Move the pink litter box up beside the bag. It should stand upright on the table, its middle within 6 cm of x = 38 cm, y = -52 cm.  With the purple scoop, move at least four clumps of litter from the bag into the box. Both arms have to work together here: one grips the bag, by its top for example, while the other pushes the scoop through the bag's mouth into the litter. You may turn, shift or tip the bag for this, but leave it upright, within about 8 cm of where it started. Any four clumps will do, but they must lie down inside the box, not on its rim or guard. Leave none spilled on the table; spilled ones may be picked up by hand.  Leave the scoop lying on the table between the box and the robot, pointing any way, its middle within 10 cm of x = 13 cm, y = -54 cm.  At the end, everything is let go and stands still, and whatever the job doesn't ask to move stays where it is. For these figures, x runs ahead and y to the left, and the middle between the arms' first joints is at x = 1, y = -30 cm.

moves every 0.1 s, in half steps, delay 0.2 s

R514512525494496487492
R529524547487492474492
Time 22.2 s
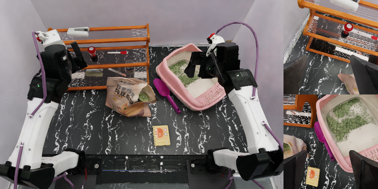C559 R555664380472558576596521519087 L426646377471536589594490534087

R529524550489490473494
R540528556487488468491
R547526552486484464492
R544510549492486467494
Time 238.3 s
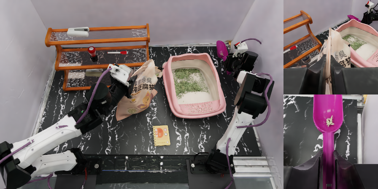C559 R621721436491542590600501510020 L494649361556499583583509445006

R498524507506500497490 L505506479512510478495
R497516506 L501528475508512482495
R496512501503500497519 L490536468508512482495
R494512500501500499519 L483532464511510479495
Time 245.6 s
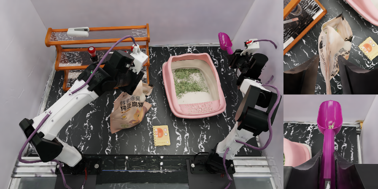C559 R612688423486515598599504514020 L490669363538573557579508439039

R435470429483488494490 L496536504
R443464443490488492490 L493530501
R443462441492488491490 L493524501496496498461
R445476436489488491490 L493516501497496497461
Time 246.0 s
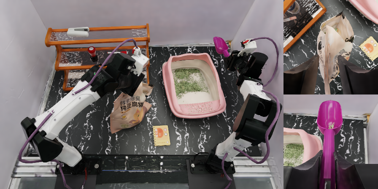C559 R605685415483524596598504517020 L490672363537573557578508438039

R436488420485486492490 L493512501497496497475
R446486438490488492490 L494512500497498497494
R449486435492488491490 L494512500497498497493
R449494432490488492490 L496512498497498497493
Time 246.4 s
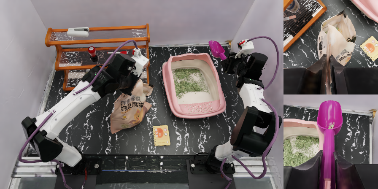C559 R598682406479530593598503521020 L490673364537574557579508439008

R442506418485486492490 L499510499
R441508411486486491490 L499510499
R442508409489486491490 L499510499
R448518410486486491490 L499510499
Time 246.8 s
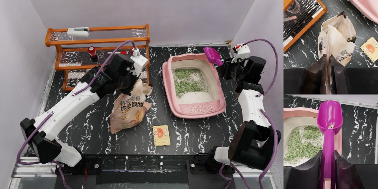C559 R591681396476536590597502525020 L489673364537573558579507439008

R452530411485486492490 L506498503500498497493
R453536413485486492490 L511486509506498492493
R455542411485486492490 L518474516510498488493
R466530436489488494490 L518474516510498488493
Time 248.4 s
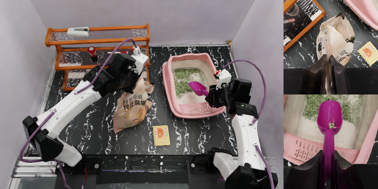C559 R576697365470561573593503536020 L492673366539571558581504441008

R491482508506496500490 L495500494
R493482507506496500490 L495500494
R494482508506496500490 L495500494
R495482507506498500490 L495500494
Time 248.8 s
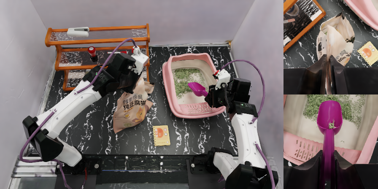C559 R576697365469562572593504537020 L492673366539571558581504441008

R497486506 L495500494
R497492503 L496500496
R499496501 L496500496
L496500496
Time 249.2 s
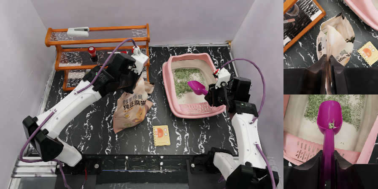C559 R575695365469561573593503537020 L492673366539571558581504441008

L496500496
L496500496
L496500496
L496500496
L496500498
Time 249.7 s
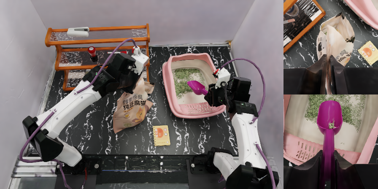C559 R575695365468560573593503538020 L491673366539572558580505440008

hold
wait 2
R501504504489500494490 L509488510504496496493
R504510510478500485490 L524474521510498491493
R501514516468500480490 L537466529512498486493
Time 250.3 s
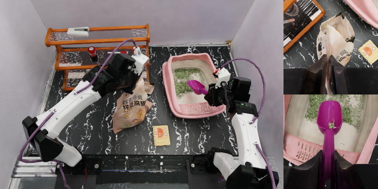C559 R575695366468560573592503538020 L491673365539572557579505439008

R504524513460502477490 L549458536515498484493
R506530500454504477490 L557460542513498485493
R507528493453504475490 L567460547515496484493
R506526489453504475490 L578460553516496482493
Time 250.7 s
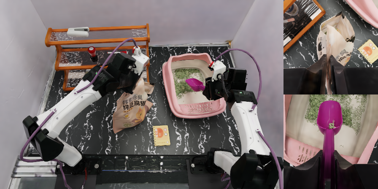C559 R573693371470568567592501540020 L491673365539573557579505439008

R505526485452504476490 L586460557518496478493
R505524482450504478490 L582466552517496480493
R507520480449506476490 L576472548514496479493
R507514478449506476490 L542484540509494486493
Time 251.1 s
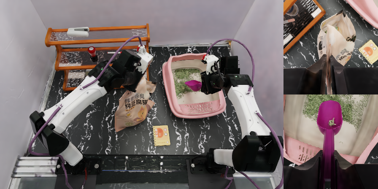C559 R571693374475580554591500541020 L494673367536575556579508439008

R504510475449506476490 L513494535506490492493
R504506472447506478490 L501490537504492480493
R504504469446506476490 L495484539501496469493
R504504469446504476490 L475482544499496457493
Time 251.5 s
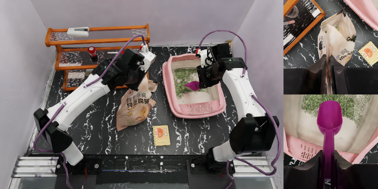C559 R569691377482590541591500541020 L496673368535575556579508439008

R506506468447504475490 L460482545498498450493
R506508468452504476490 L450484543498498448493
R507508469456504478490 L443488538497502446493
R510504464465504483490 L442492534497504446493
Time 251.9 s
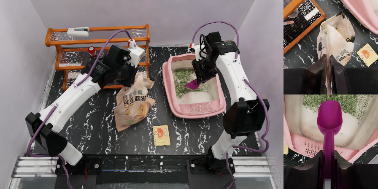C559 R566688380487596526591501542020 L488672372544571554581494441008

R515500462475502487490 L442496531495506447493
R521482449488502492490 L447496522500510449493
R525466445497502497490 L453494513504512451493
R525440447508502500490 L467474484516516455493
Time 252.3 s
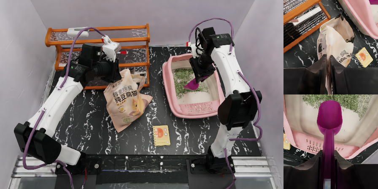C559 R565688381490598518591501541020 L474673377556562555581474447008

R525422447515502502490 L479456459526516460493
R525416453518502502490 L492450434533514470493
R522420461517500504490 L498450421534510478493
R518422470518500502490 L506450414536506483493
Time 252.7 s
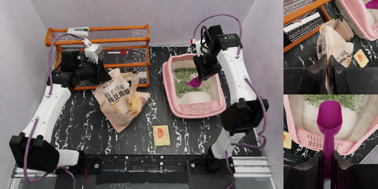C559 R567678378489595527592499540020 L463672375563550559577464447008

R520422471520500504490 L510450416539504486493
R517450471511498501490 L511452423542500489493
R514474471 L509454430543496491493
R511498474493498495490 L507456434544496489493
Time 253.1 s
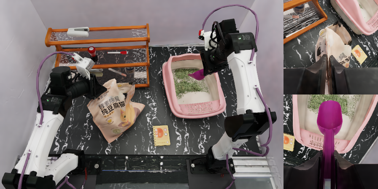C559 R568665377486590542592497538020 L460670359564541565577468445008

R510508478489498497490 L505468434543496488493
R511510479490498495490 L504482466529498487493
R511510482490498495490 L501490475525500486493
R509512483490500495490 L497500479519502483493
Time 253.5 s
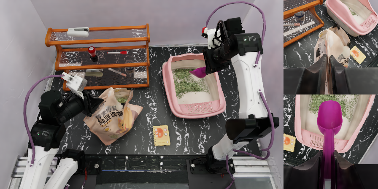C559 R569662376485588545592497539020 L460664343563524574577479440008

R508510488492500497490 L492502467524506478492
R507508493494500497490 L488508457521510478493
R506506497 L487516468512512481492
R504504502 L487524477505516485493
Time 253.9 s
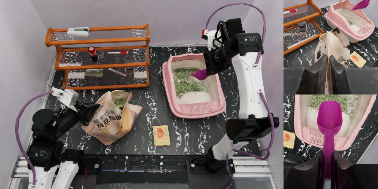C559 R569663374485590542592497540020 L457660336562507578578484439008

R501504504 L498528486498518489493
R501504504 L502534487495520491493
R500504503 L506538486492522491493
R500504503 L504540486489518491493
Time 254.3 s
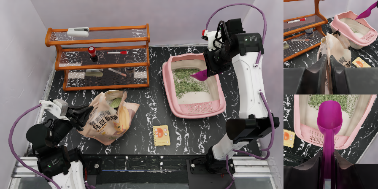C559 R570663373485590541592497540020 L452659333558495581581488442008

R500504503 L502544487484518488494
R500504503 L502548493482518489494
R498504504 L500552494482518489494
L496558496483516491494
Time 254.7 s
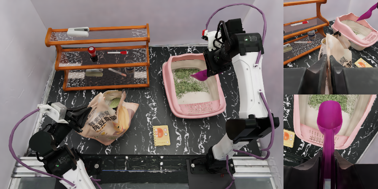C559 R570663373485590541592497540020 L451659332557492582581490443007

L496558496482516492494
L497554497482516492494
L497556500481516491494
L497556500481516491494
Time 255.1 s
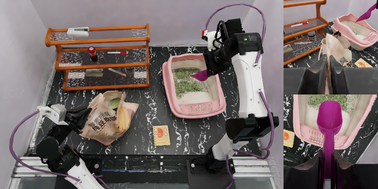C559 R570663373486590540592497540020 L451659331557491582581491443007

L496556501480516493494
L494558503479516495494
L494558503480514496494
L493558504480514496494
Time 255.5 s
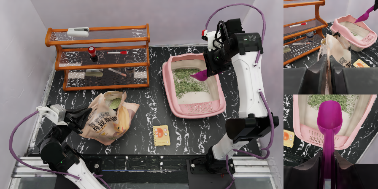C559 R570663374486590540592497540020 L451658331557489581581489442007

L493558504480514496494
L493558504479514498494
L493558504479514498494
L491560505479514498494
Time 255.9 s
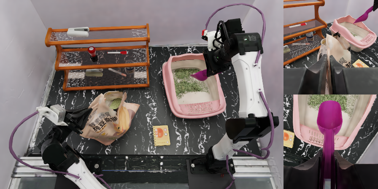C559 R570663374486590541592497540020 L451658331558489581580489441007

L491560505479514498494
L491560505479514498494
L491564505473508492494
L491566505473508492494
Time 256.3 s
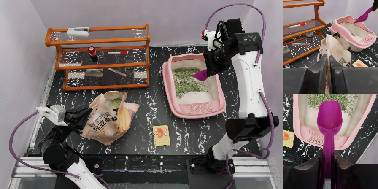C559 R570663374486590541592497540020 L451658331558489581580489441007

L494566508473508492494
L498566510472510493494
L502570514465504488494
L522572521463504504494
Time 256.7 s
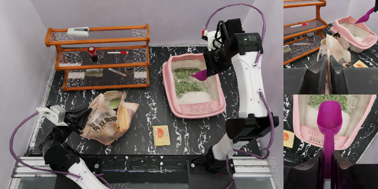C559 R570663374486590541592497540020 L451658331556488582582488443007

L543572523462504524494
L545558546468488540495
L526544576476460557496
L521540597479448563496
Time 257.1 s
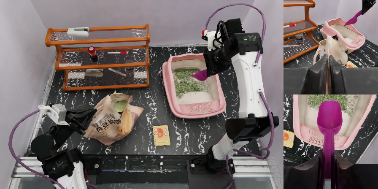C559 R570663374486590541592497540020 L458657329567486573571482432005

L535534604483448564496
L538522590490460558496
L553510585495468551497
L500500500500500500497
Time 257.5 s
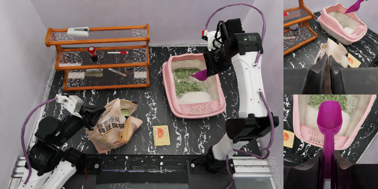C559 R570663374486590541592497540020 L465663333568506573573483433004

L500500500500500500497
L463484495508490482498
L475484493507496480498
L510484496502508487498
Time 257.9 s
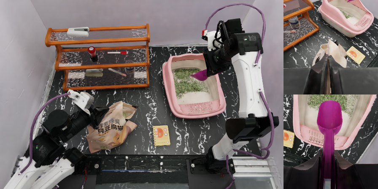C559 R570663374486590541592497540020 L464665335564513576577488437003

L527486506499512490498
L528486504499512490498
L528486504499512490498
L527486506499510490498
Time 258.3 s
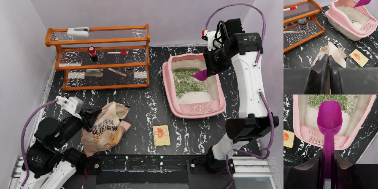C559 R570663374486590541592497540020 L459665333560509579580487441003

L525486504499510490498
L522486504499510490498
L522486504499510490498
L521486502500510492498
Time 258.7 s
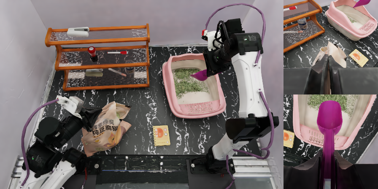C559 R570663374486590541592497540020 L460665333561509579579487440003

L515484502500506492498
L511484501503504492498
L510486499503504492498
L508486500503504492498
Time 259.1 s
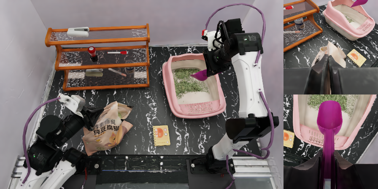C559 R570663374486590541592497540020 L461665334563510577578485439003

L508486500505502493498
L506486500503502494498
L501486501
L497488503
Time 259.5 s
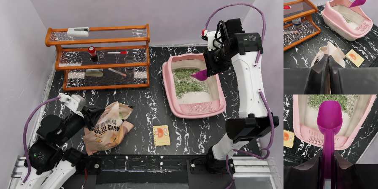C559 R570663374486590541592497540020 L463665334565509576576483437003

L494488503506498497498
L496488501504498499498
L496488501504498499498
L497488500506498500498
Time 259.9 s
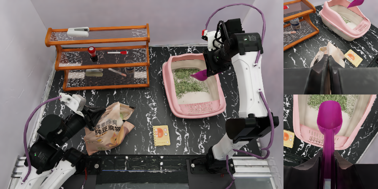C559 R570663374486590541592497540020 L463665334565509575575482437003

L496488501506498500498
R469498501507496505490 L494484500506498503514
R439494501515490511490 L493480498504500507508
R415490504523488514490 L493476495501502510506
R401478498530484518490 L487482498498500518504
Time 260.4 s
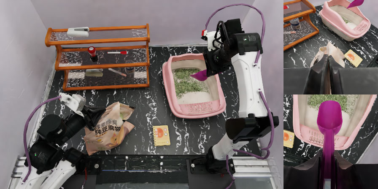C559 R569665374485590540592497540020 L463664333566509575575482436008

R401472495533484521490 L483498499494498527506
R407474496530484521490 L480518499491498532505
R404478495529484523490 L476528497490498536506
R401482495527482524490 L475528496488498538506
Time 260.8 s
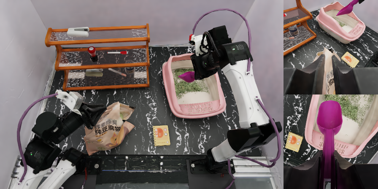C559 R555665371477586546588498548020 L464658332569507572572484433016

R404484495526482522490 L473526497490498536505
R401480495527482524490 L475526496490498539507
R400476497529482525490 L472528496490498539507
R402478497529484525490 L473528494490498539505
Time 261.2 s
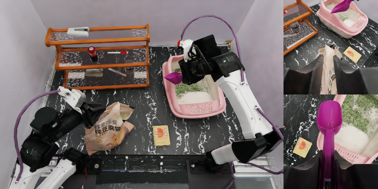C559 R542666368466580550583499556020 L463657332569515571573489432022

R403478494529484525490 L471528494490498539507
R403478494529484525490 L472528493490498539506
R407478496529484525490 L472528493491498541505
R408480491529484525490 L472524493492500539507
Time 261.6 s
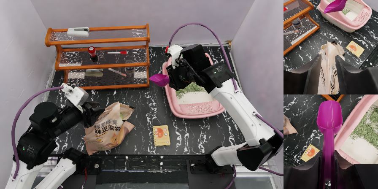C559 R528668364454572552576502565020 L462656332568524569572495431032

R410480490529486525490 L472522493492500539507
R414478489526486525490 L471520494493498536505
R436470498523490522490 L472522496494498532500
R448468502520494522490 L473526494494496527500
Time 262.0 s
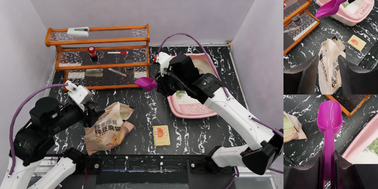C559 R514671360443565551568502573020 L462656331567532567570500429040

R455468501519496521490 L475526496495496524500
R456472494517494519490 L475522496498494521500
R459472491516494518490 L476520497498496521500
R466470496515496516490 L479518498498496518500
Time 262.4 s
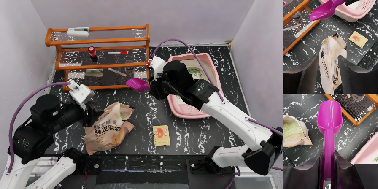C559 R507672358437559551564502577020 L462656331566536566570503428041

R470470500513498515490 L483518496496496514500
R473470500513498515490 L490516498497498508500
R475472499512498513490 L494510497
R476476497512498513490 L499504499
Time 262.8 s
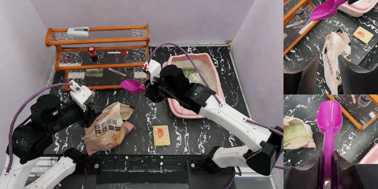C559 R503672356433555550561502579020 L459658331562541567571508430041

R477474499511498512490
R483472502511498512490 L504498499
R488470505509500510490 L504498499
R493472507509502510490 L504498499
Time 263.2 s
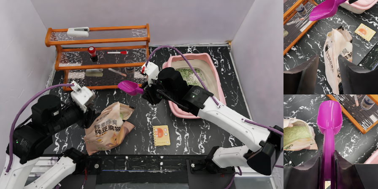C559 R500673355432553550560502580020 L458659331561542567571509430041

R494474505508502509490
R494474505508502509490
R493474504507500507490
R494480503505500506490
